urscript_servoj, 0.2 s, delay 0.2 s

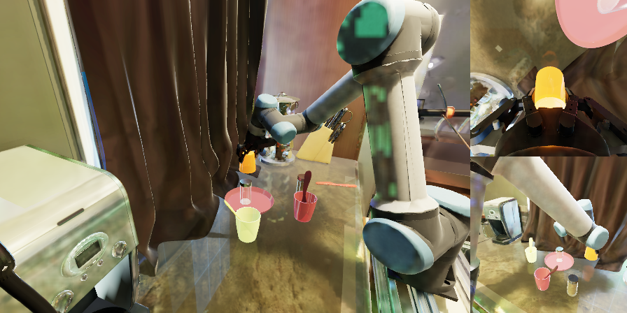R joints -213 -69 111 -155 -90 -182, 604 -226 106, 33 -21 -92, 51 86 -1, 60. Camera 213 622 504, 44 -81 -39, -88 -48 1
servoj([-3.7115, -1.2023, 1.9430, -2.7119, -1.5637, -3.1788])
rq_move(74)

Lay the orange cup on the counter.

servoj([-3.7575, -1.2136, 1.9437, -2.6249, -1.5058, -3.0350])
rq_move(194)
